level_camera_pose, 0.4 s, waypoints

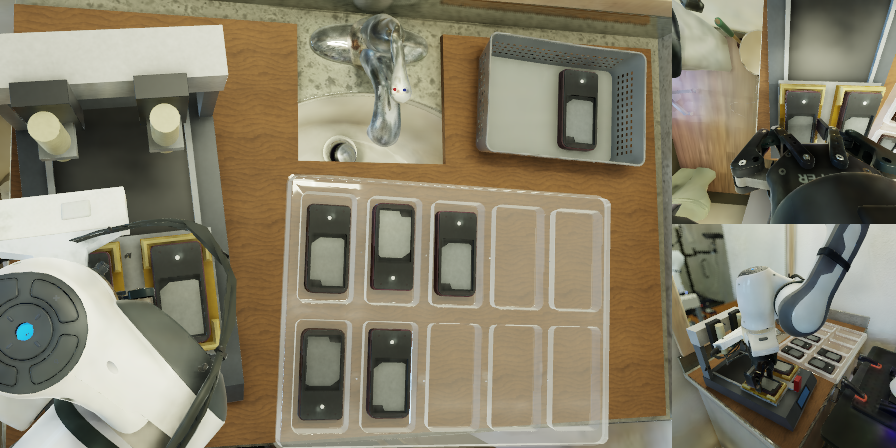R -81 775 -38, 0 100 -1, 99 0 14, 60. Camera 868, 23 97 7, 97 -23 0
R480694241500600499599500514060

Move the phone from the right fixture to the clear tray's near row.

R482687241500600500599500513069
